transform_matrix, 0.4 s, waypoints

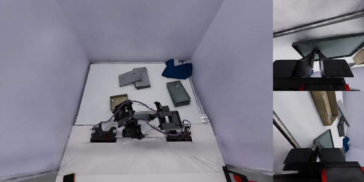R 106 76 26, 80 37 -48, 59 -32 74, 0. L 131 -96 23, -1 7 -100, 18 98 7, 16. Camera -167 40 969, 50 -1 -87, -1 -100 0
right matrix: -0.117 0.593 0.796 0.106 0.875 -0.318 0.366 0.076 0.470 0.739 -0.482 0.026; gripper: 0.000
left matrix: -0.983 0.182 -0.009 0.131 0.180 0.981 0.072 -0.096 0.022 0.069 -0.997 0.023; gripper: 0.016

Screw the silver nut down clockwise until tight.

left matrix: -0.984 0.179 -0.005 0.132 0.178 0.981 0.075 -0.094 0.019 0.073 -0.997 0.026; gripper: 0.044
